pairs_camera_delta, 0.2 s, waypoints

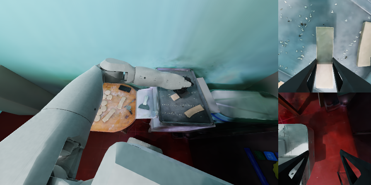R 404 818 858, 12 21 97, 94 28 -18, 89. L 340 16 707, 30 36 88, 49 74 -46, 41. Base. Head 18 58. Camera 925, -1 -53 -85

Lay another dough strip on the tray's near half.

R: position x=+0 y=+0 z=+0 grip=-1 | L: position x=+28 y=+2 z=+0 rotation rx=+0.3 ry=+0.1 rz=+0.2 grip=-1 | base forward=+0 left=+0 turn_left=+0.0
